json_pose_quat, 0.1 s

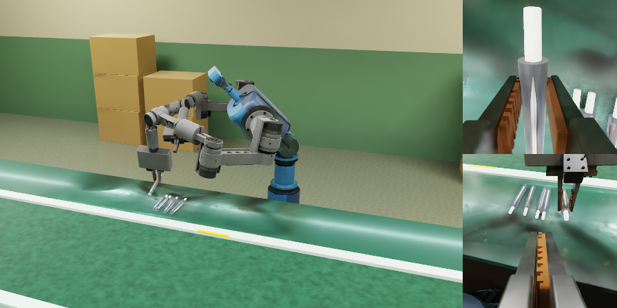R 527 110 159, 16 85 -50, 98 -19 -1, 0. L 600 240 74, -2 -24 -97, -96 29 -5, 14. Base. Camera 422 1984 818, -7 -94 -34, -100 8 0
{"right": {"position": [0.527, 0.110, 0.159], "rotation": [0.320, -0.669, -0.549, -0.384], "gripper": 0.000}, "left": {"position": [0.600, 0.240, 0.074], "rotation": [0.082, 0.590, -0.798, 0.092], "gripper": 0.014}, "base": [0.000, 0.000, 0.000]}

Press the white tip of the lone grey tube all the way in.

{"right": {"position": [0.527, 0.110, 0.158], "rotation": [0.320, -0.670, -0.549, -0.385]}, "left": {"position": [0.625, 0.265, 0.055], "rotation": [0.026, 0.571, -0.820, 0.037], "gripper": 0.000}}
